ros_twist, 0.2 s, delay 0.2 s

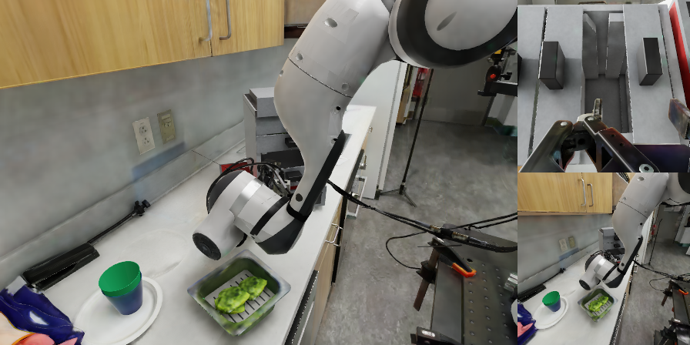R 617 -69 170, 17 -98 -3, 0 4 -100, 69. Camera 241 512 545, 53 -70 -47, -80 -59 -3

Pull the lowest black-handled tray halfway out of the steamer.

twist: {linear: {x: -0.012, y: 0.016, z: -0.021}, angular: {x: -0.03, y: 0.01, z: 0.01}}
gripper: {position: 0.068}
